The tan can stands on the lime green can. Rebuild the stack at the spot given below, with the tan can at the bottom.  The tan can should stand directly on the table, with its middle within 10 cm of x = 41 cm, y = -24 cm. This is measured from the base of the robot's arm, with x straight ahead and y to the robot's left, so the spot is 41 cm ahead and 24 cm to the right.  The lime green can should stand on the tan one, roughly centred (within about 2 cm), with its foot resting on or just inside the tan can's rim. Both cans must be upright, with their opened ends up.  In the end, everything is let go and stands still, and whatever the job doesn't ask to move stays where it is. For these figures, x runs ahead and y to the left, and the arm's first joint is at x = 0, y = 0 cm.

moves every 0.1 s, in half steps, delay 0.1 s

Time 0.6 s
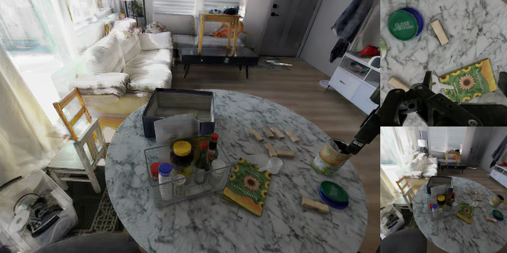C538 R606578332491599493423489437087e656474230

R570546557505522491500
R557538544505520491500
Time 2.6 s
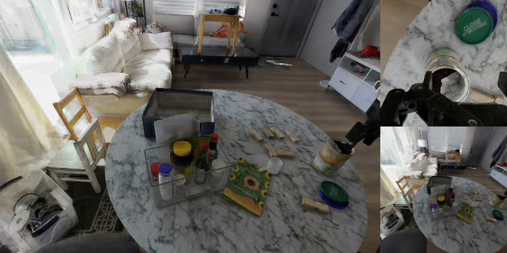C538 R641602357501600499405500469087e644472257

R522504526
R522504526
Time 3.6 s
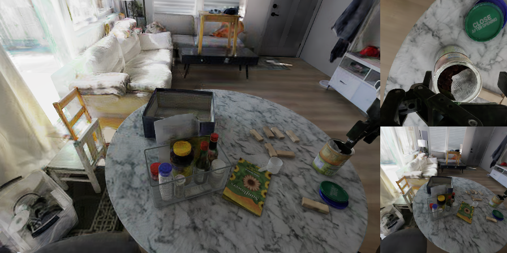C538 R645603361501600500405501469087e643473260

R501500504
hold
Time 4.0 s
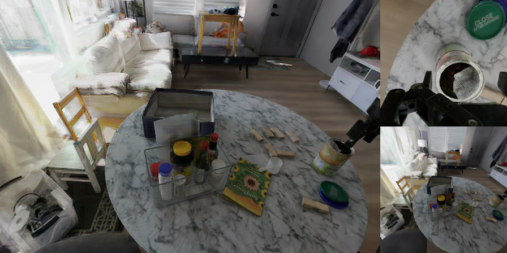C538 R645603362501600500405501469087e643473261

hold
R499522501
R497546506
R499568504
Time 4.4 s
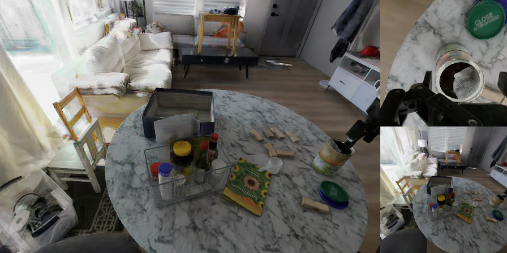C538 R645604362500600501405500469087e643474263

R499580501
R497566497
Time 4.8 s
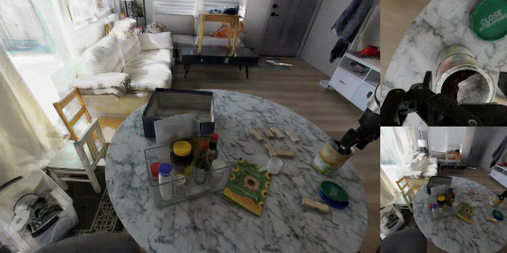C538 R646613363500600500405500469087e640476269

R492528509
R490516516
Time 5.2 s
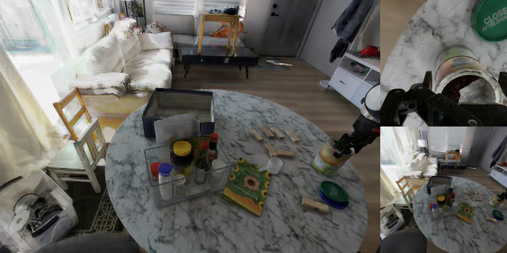C538 R645618364501600500405501469087e638477274

R490500519
R490500516
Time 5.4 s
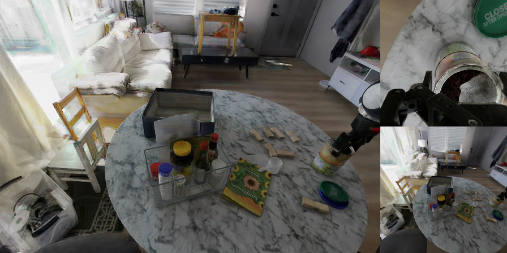C538 R644618366501600501405501469087e637478275

R490500516
R489500517
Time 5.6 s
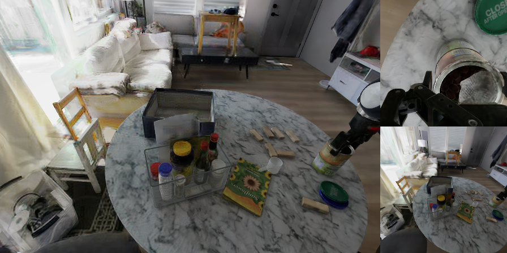C538 R644618367501600501405501469087e637478276

R489500517
R492500511
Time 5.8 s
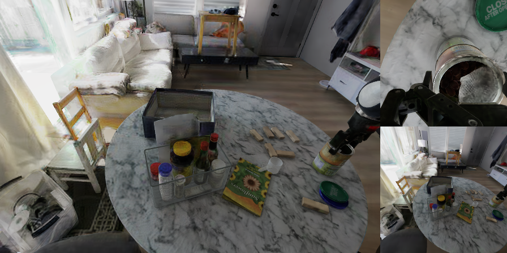C538 R644618368501600501405501469087e636478276

R492500506
R494500500
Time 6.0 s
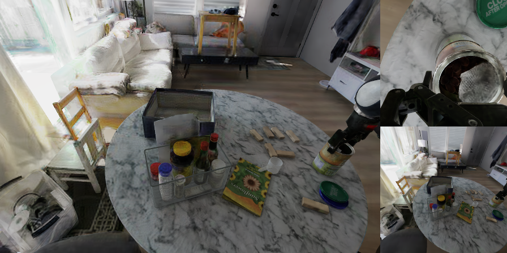C538 R643618370501600502405501469087e636479277

R494498497
R493498496
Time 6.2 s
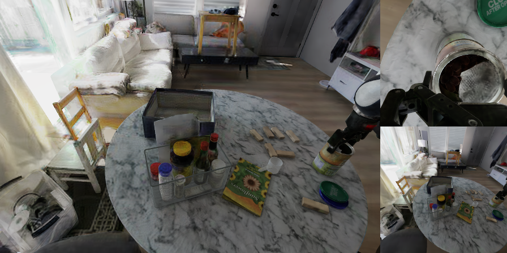C538 R643618370501600502405501469087e636479278

R493498496
R494498494
R496498496
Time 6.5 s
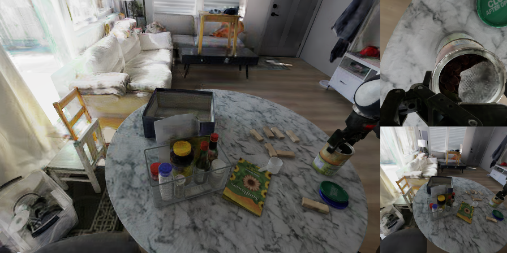C538 R643618370501600501405501469087e636479278

R497498497
hold
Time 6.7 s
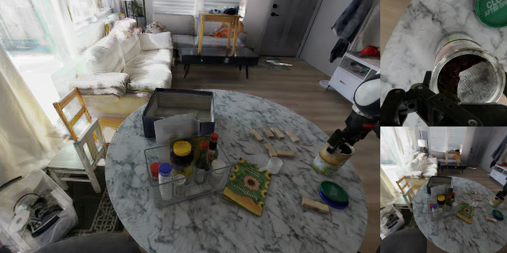C538 R643618370501600500405501469087e636479278

hold
hold
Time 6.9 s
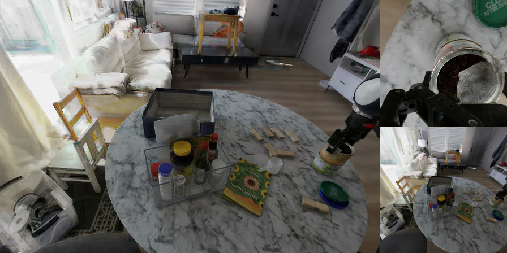C538 R643618370501600500405501469087e636479278

hold
R499500499500500500460
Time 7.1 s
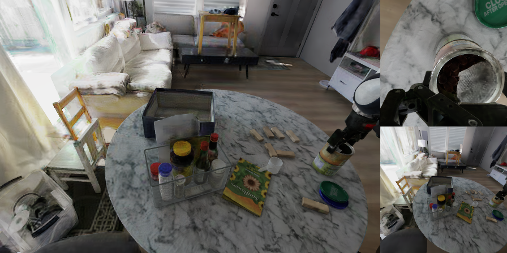C538 R643618370501600500405501468087e636479278

R499500499500502500460
R500500497500502500460
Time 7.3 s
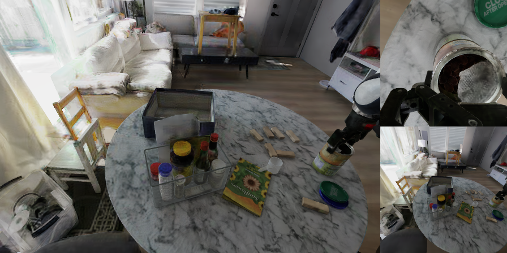C538 R643618370500600500405500468084e636479278

R501500499500502500460
R501500499500502500460
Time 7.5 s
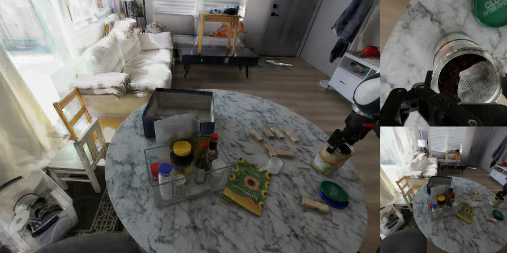C538 R642618370500600500405500468084e636479278

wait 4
R501476499
R501452499
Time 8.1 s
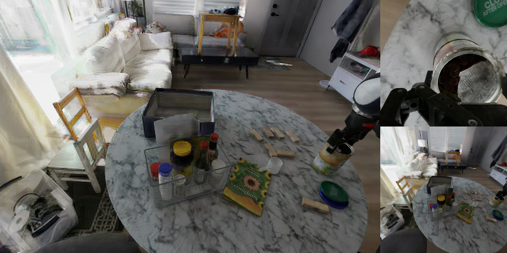C538 R642618370500600500405500469084e636479278

R474438489
R450430480
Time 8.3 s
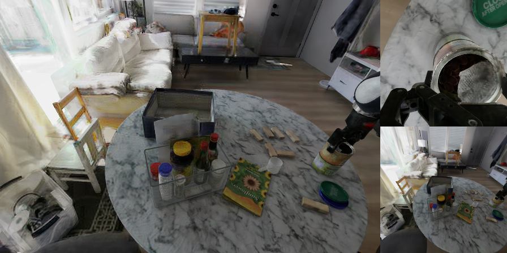C538 R642617369500600499405500470084e636479277

R432432470
R420452462
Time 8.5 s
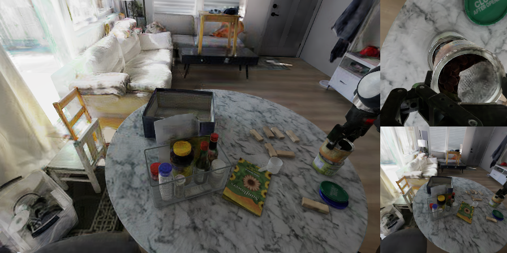C538 R638612369499600499405499470084e636477274

R416470455
R414484451
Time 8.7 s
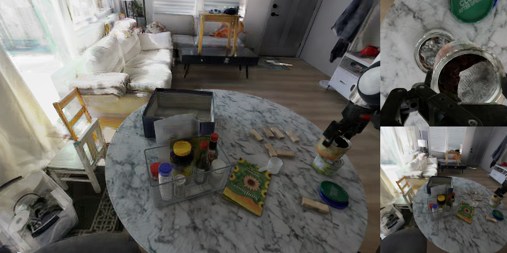C538 R630609367499600499405499470084e637476270

R440490459
R446508464
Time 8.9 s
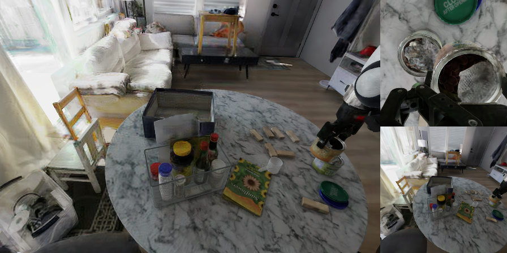C538 R623609364499600499405498470084e636475268

R450526468
R444542469504496496490
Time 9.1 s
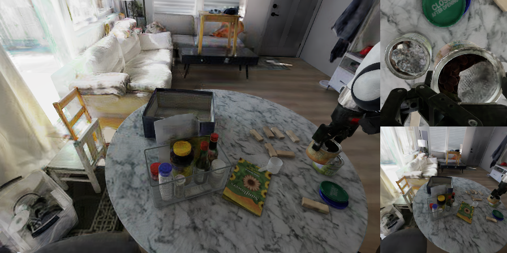C538 R620610362499600498405498470084e636475267

R456536480506496497490
R467554488506498497490
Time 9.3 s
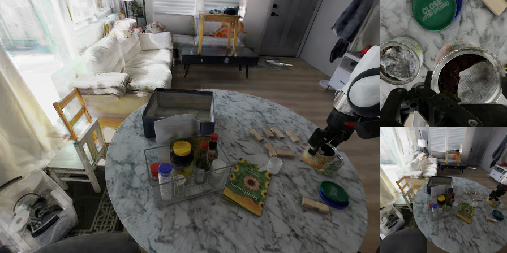C538 R616612359499600497405498470084e635475268

R479566499507498498490
R484574502507500498490
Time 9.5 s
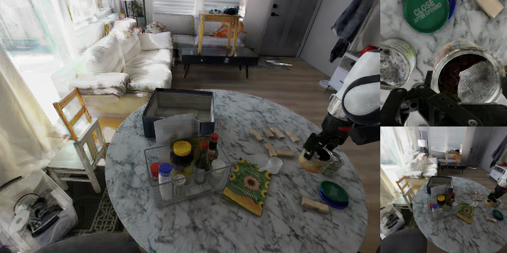C538 R613615357500600497405499469084e633476269

R484572502
R486564503
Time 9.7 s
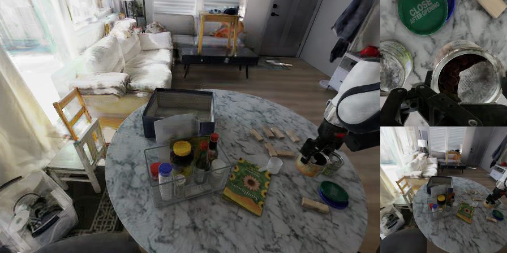C538 R613621357500600498405500470084e631477272

R489552506
R492540509504496501490
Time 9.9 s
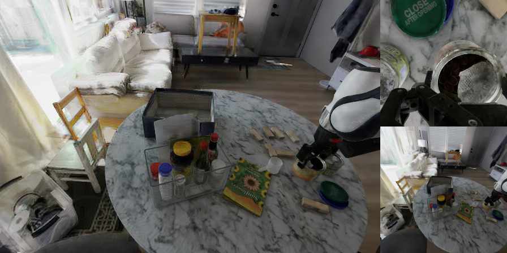C538 R612626356501600498404500471084e628479275

R493532510504496501490
R495526511506496503490
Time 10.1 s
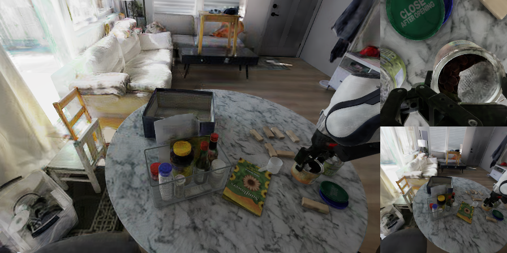C538 R611628356501600497404500471084e627480277

R495516514507496501490
R497512514507494501490
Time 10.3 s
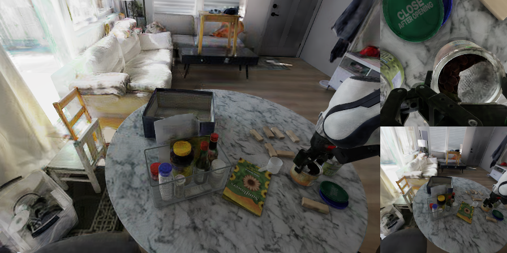C538 R611630355501600497404500471084e626481278

R497510514504494501490
R497510514504494501490
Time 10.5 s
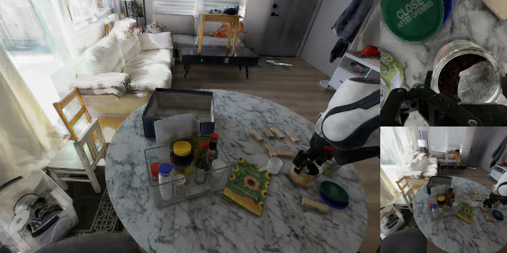C538 R611631356501600498404500471084e626481279

R497510514504496501490
R497510514506496503490
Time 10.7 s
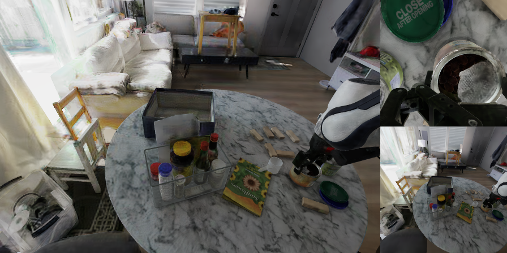C538 R611632355501600497404500471084e626481279

R496510516506496503490
R497510514506496503490
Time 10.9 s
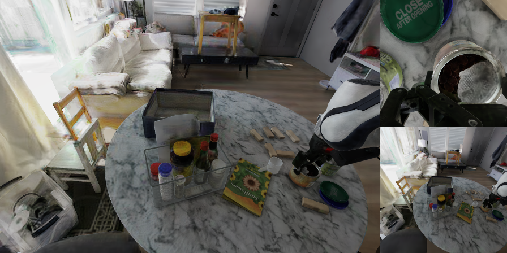C538 R611632355501600497404500471084e625482279

R497512514506496500490
R499508516506496500490
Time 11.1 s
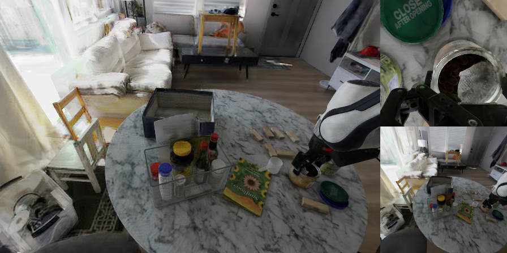C538 R611633355501600497404500471084e625482280

R499506516506496500490
R499504516506496503490
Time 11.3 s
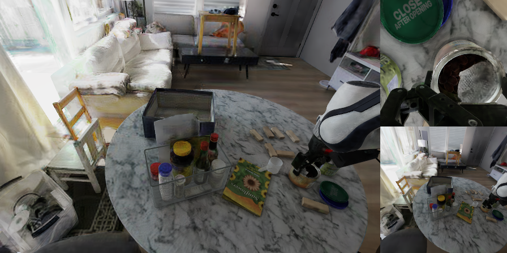C538 R611633355501600497404500471084e625482280

R497502514506496503490
R497504514506496503490
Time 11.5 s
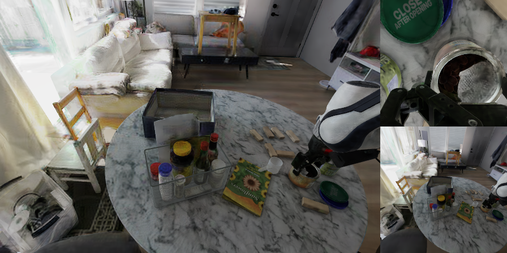C538 R611633355501600498404500471084e625482280

R499504513506494500490
R500504511504496501490
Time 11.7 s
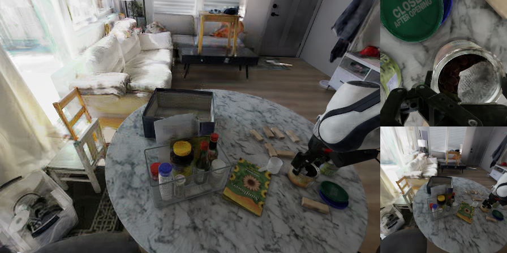C538 R611633356500600498404500471084e625482280

R502504507
R501504504
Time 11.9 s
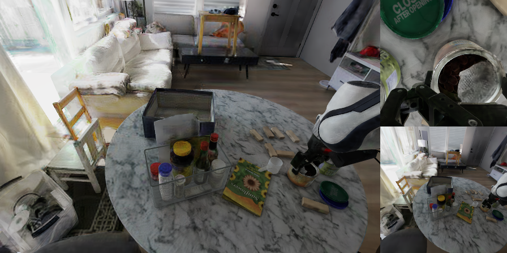C538 R611633357500600500405500470084e625482281

R501504501
hold
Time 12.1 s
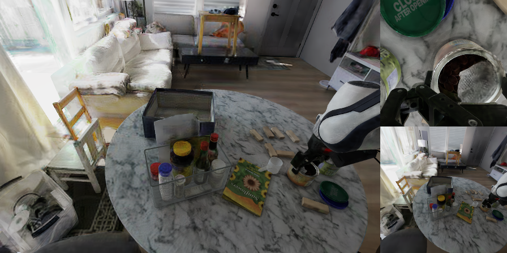C538 R611633357500600500405500469084e625482281

hold
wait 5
R501504499499500499514
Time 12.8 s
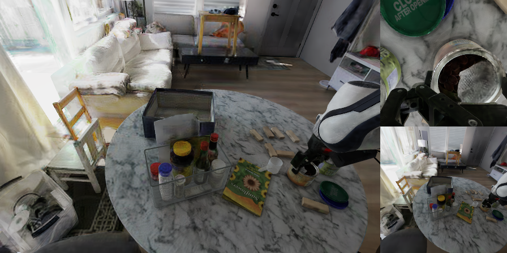C538 R611633357500600500405500469084e625482281

hold
hold
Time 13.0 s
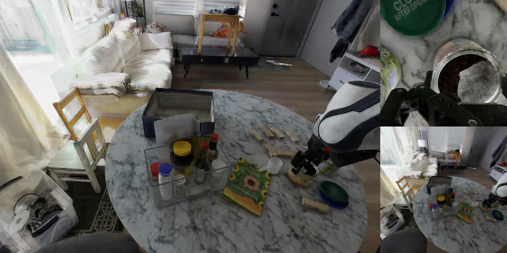C538 R611633357500600500405500469086e625482281

hold
R499494501
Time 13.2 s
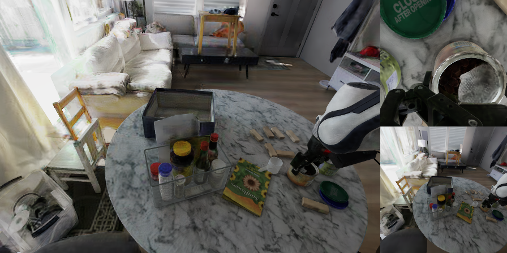C538 R611635357500600499405500469087e625483282

R497490503
R497488503
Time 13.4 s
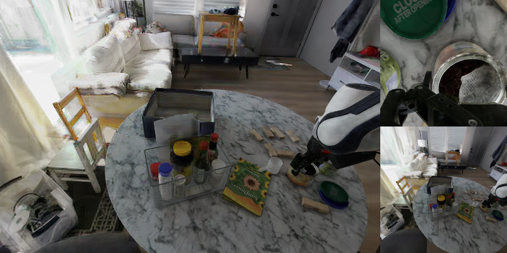C538 R611635357501600499405500469087e625483282

R499490499
R499490496
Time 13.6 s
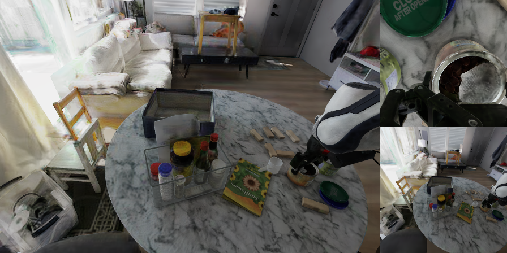C538 R611635358500600500405500469087e625483282

R500492494
R500468494
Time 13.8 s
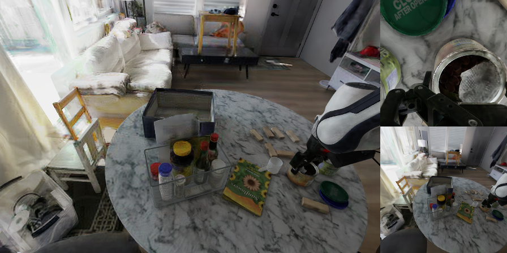C538 R611635358500600500405500469087e625483282

R500446494
R503422491
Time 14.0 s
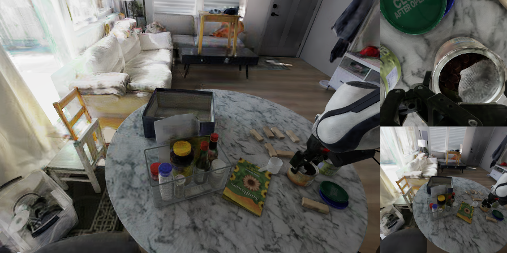C538 R611633359500600501405500469087e625482280

R503406489
R531408491
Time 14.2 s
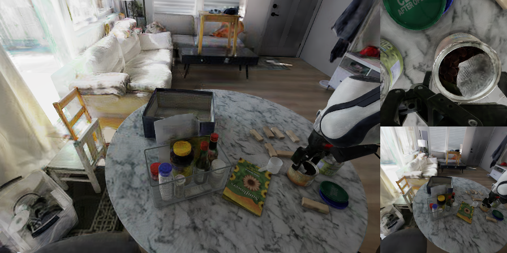C538 R610628359500600501405500468087e627481278

R558414492
R586444494
